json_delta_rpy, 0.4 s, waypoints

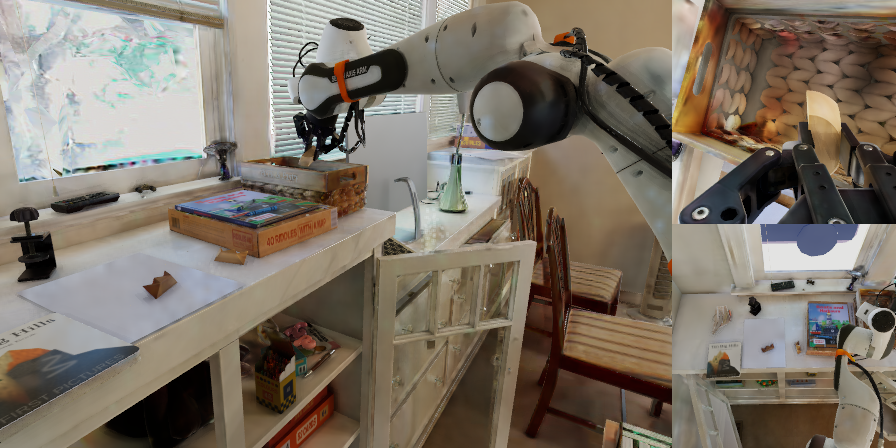R 823 -320 161, 51 -33 -79, -86 -21 -46, 23. Camera 146 558 303, 54 -79 -29, -82 -57 0

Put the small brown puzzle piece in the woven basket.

{"arm": {"position": {"x": 48.5, "y": -37.4, "z": -20.3}, "rotation": {"roll": -8.1, "pitch": -4.9, "yaw": 14.9}, "grip": 0.00}}
